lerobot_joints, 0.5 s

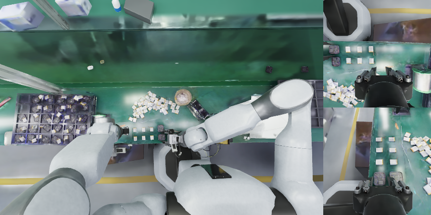R joints 30 83 -93 119 99 -27 22, 203 172 20, -1 49 -87, 100 0 -1, 44. L joints 86 66 -2 -129 37 -18 -6, 256 372 103, 0 0 -100, 0 100 0, 28. Camera 280 170 931, 11 -1 -99, -6 -100 0
{"right_j1.pos": 29.8, "right_j2.pos": 82.8, "right_j3.pos": -92.7, "right_j4.pos": 119.2, "right_j5.pos": 98.6, "right_j6.pos": -27.2, "right_j7.pos": 22.1, "right_grip.pos": 49, "left_j1.pos": 85.9, "left_j2.pos": 66.2, "left_j3.pos": -2.2, "left_j4.pos": -128.5, "left_j5.pos": 36.5, "left_j6.pos": -17.5, "left_j7.pos": -6.0, "left_grip.pos": 31}

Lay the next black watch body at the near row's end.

{"right_j1.pos": 41.0, "right_j2.pos": 73.0, "right_j3.pos": -86.6, "right_j4.pos": 127.6, "right_j5.pos": 104.1, "right_j6.pos": -32.6, "right_j7.pos": 16.6, "right_grip.pos": 50, "left_j1.pos": 85.9, "left_j2.pos": 66.2, "left_j3.pos": -2.2, "left_j4.pos": -128.5, "left_j5.pos": 36.5, "left_j6.pos": -17.5, "left_j7.pos": -6.0, "left_grip.pos": 32}
